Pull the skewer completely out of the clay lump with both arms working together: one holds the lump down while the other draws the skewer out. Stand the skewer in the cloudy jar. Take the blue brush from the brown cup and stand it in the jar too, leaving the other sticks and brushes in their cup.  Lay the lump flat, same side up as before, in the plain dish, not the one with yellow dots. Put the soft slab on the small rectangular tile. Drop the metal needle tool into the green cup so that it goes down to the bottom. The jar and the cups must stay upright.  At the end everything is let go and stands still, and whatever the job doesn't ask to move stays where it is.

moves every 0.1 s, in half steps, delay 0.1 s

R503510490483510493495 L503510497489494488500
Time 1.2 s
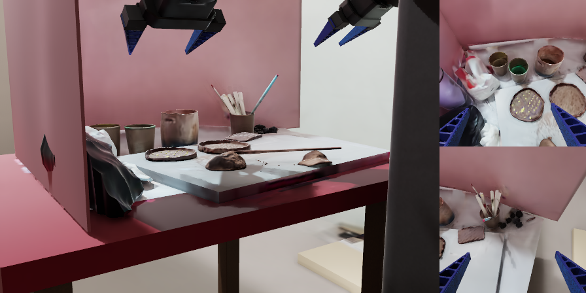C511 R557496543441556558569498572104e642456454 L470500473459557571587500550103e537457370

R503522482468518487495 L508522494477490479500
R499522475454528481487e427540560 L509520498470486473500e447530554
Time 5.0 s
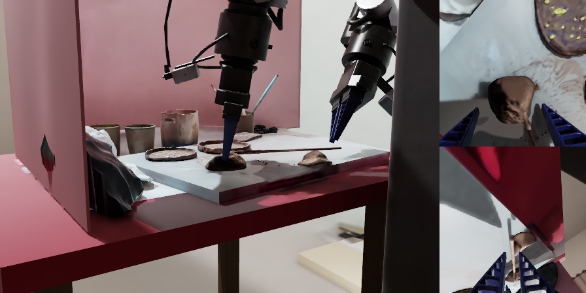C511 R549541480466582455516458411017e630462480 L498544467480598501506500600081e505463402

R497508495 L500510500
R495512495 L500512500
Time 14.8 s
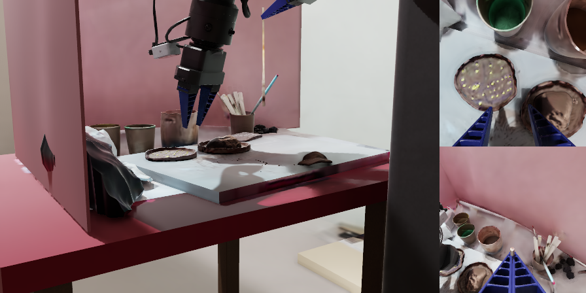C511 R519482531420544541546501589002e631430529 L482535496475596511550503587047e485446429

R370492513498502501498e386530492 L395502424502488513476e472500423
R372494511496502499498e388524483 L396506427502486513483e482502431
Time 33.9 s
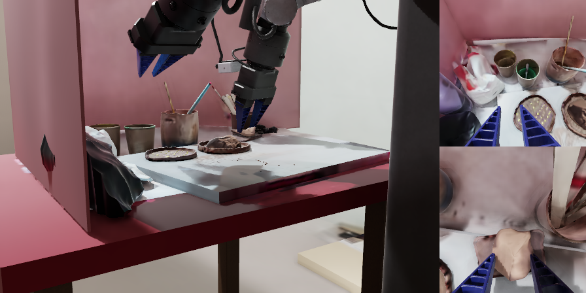C511 R511546540472593524565500576045e582443512 L464509479453558567581500558026e480440376

R500500500500500500514
hold
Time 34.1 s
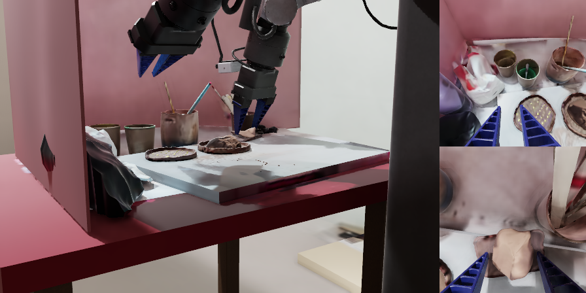C511 R511546540471593524565500576061e582443512 L464509479453558567581500558026e480440376

hold
hold
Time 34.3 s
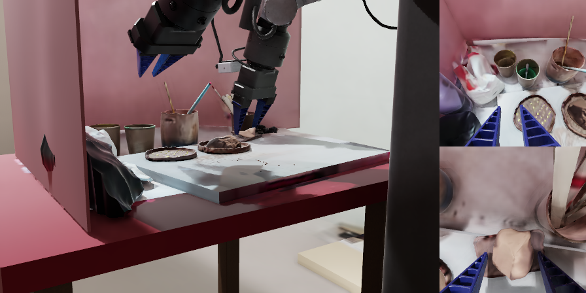C511 R511546540471593524565500576062e582443512 L464509479453558567581500558026e480440376

hold
R505480495
R513460489
R525442486
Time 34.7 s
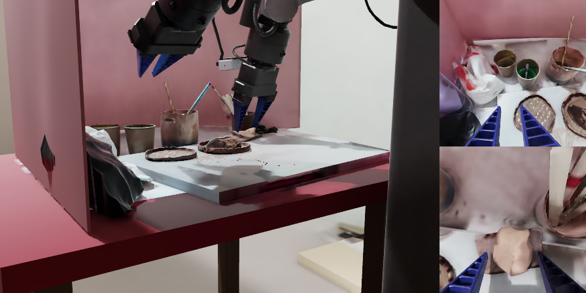C511 R511544540472593524565500576062e583443513 L464509479453558567581500558026e480440376

R532432484
R540424491
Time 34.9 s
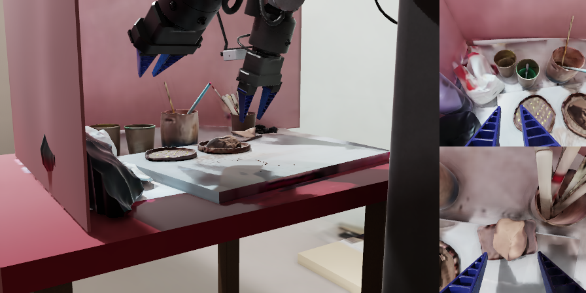C511 R515537539472593524565500576062e590442519 L464509479453558567581500558026e480440376

R546422492
R537440494
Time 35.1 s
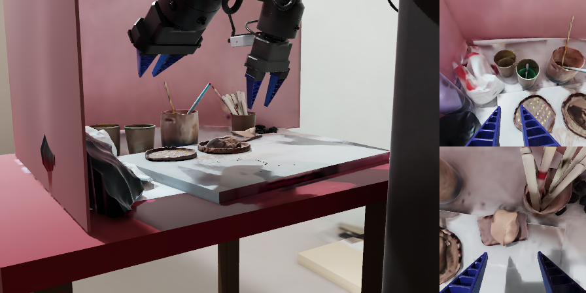C511 R519529538472593524565500576062e597440523 L464509479453558567581500558026e480440376

R525458493
R512480495
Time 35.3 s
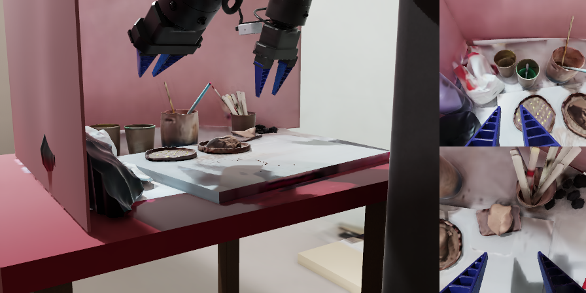C511 R522525538472593524565500576062e601438525 L464509479453558567581500558026e480440376

R504494499
hold
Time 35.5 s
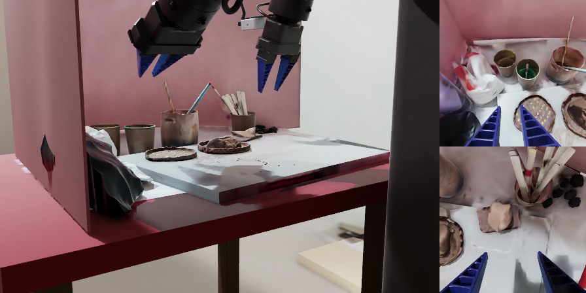C511 R524522538471593524564500576062e603437527 L464509479453558567581500558026e480440376

hold
hold
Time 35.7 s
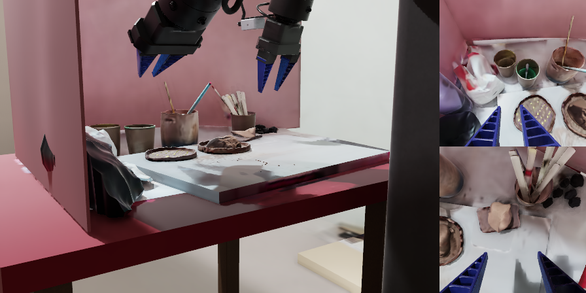C511 R524522538471593524564500576062e603437527 L464509479453558567581500558026e480440376

hold
hold
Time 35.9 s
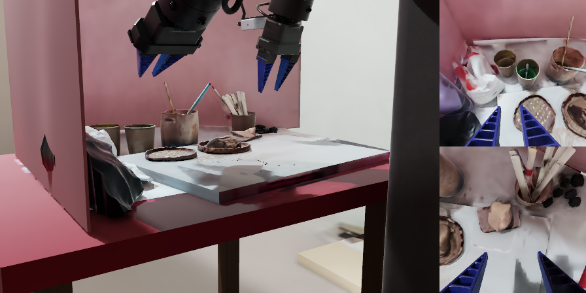C511 R524522538471593524564500576062e603437527 L464509479453558567581500558026e480440376

hold
hold
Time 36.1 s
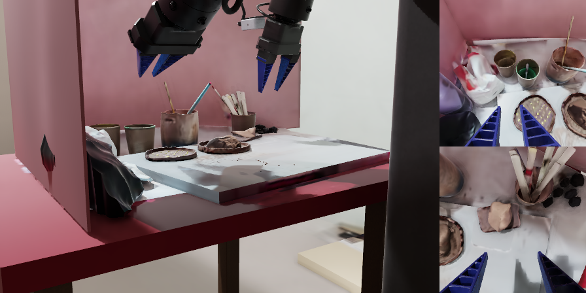C511 R524522538471593524564500576062e603437527 L464509479453558567581500558026e480440376

hold
hold
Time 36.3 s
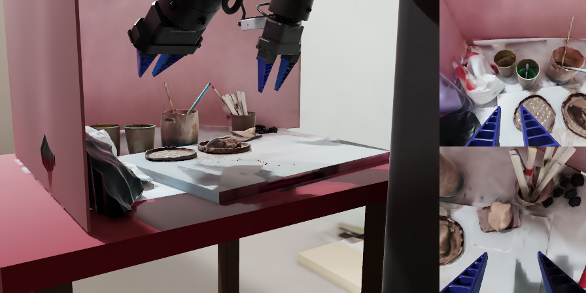C511 R524522538471593524565500576062e603437527 L464509479453558567581500558026e480440376

hold
hold
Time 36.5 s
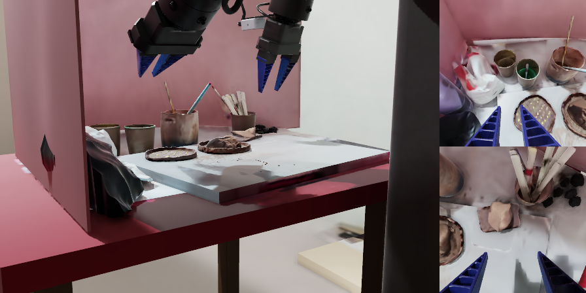C511 R524522538471593524565500576062e603437527 L464509479453558567581500558026e480440376

hold
hold
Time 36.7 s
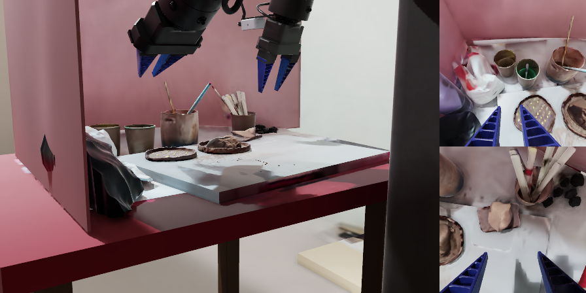C511 R524522538471593524565500576062e603437527 L464509479453558567581500558026e480440376

done
